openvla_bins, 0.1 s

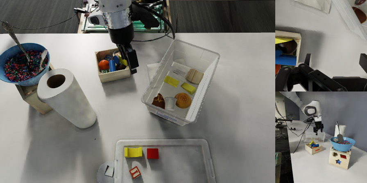R -31 -93 635, 13 64 76, 39 67 -63, 87. Camera 670, -1 -48 -88

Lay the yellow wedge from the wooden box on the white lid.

125 119 135 128 126 126 254
